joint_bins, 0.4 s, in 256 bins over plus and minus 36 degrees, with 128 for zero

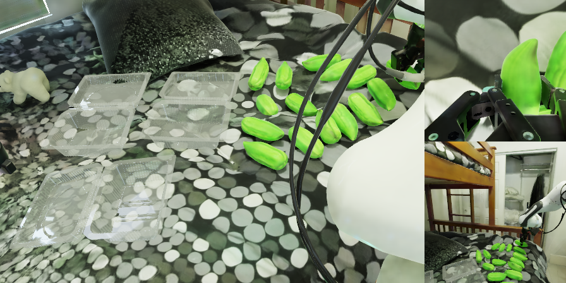R joints -18 43 4 -93 6 145 -42, 704 -161 91, 15 7 -99, -38 92 0, 45. Camera -250 176 724, 72 16 -67, 13 -99 -10

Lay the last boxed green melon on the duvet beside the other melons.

128 133 128 130 128 131 128 13
